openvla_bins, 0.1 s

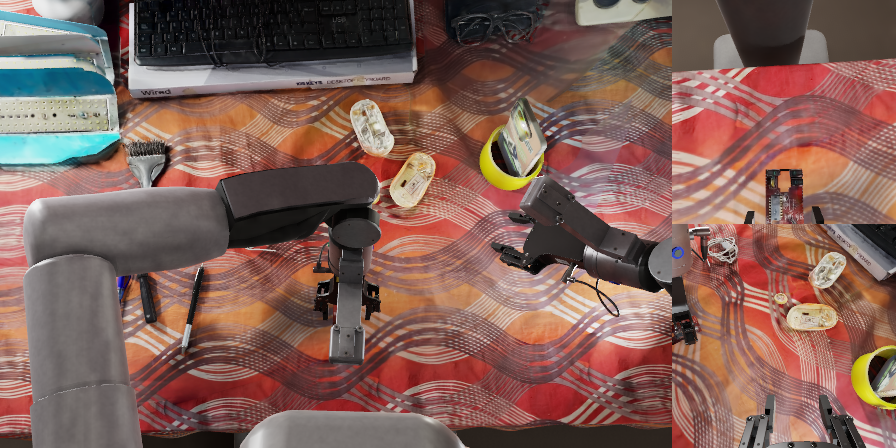R 240 13 982, -54 -15 83, 54 -82 21, 41. L 16 133 1078, -2 57 82, -100 -5 1, 55. Camera 1100, 0 -25 -97

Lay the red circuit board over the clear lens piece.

128 128 128 128 128 128 152 128 128 129 129 128 128 196
